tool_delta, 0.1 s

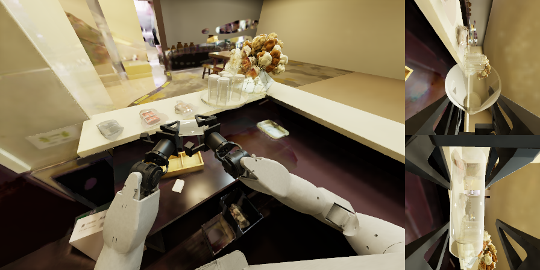R -17 291 380, -56 1 83, -1 -100 0, 88. L -95 301 370, 28 2 96, 1 -100 1, 63. Base. Head -17 42. Camera 618, 0 67 75, 100 0 0

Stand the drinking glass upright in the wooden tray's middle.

R499500500500500500501 L499501499500500500460 B500500500
